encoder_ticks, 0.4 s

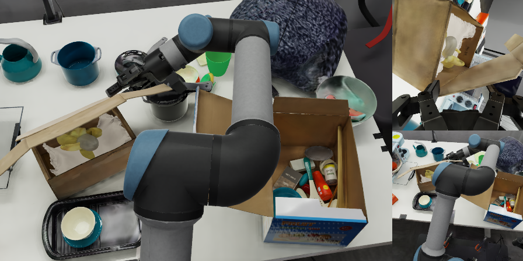R joints -192 -40 52 -50 -38 -255, 705 183 163, -31 87 -38, -39 25 89, 63. Camera 3 67 1052, 54 -7 -84, -12 -99 0
-139,1594,2637,1483,1613,-854,63

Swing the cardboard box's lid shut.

-142,1494,2797,1236,1565,-906,63
